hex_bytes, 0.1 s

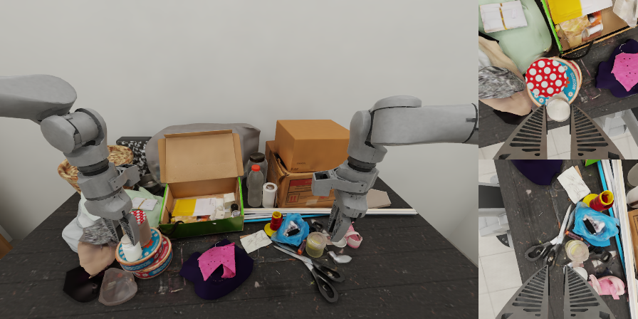R 285 479 389, 0 100 0, 18 0 98, 28. L -320 477 368, 1 100 0, 97 -1 -25, 43. Base. Camera 649, 0 50 87, 100 -1 0

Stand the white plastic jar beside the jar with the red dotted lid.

800800800800800800C308067FA803800800800802800800800
